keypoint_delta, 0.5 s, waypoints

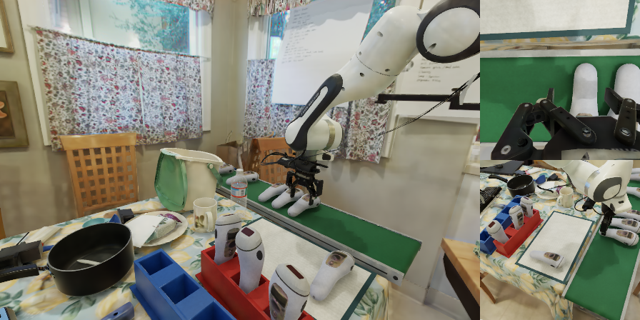R 251 382 825, -2 100 -1, -67 0 74, 76. Camera 471, 1 27 96, 100 -4 0

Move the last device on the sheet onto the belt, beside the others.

R504490309506499500499500505
